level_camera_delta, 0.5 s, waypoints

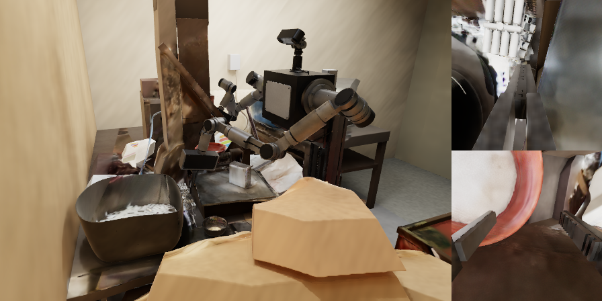R -118 497 1616, -51 84 -17, -80 -54 -27, 63. L -155 609 1210, -28 95 12, 88 21 42, 0. Camera 617, 0 34 94, 100 0 0

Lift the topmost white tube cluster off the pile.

R500500500500500500499 L481497510510503499517
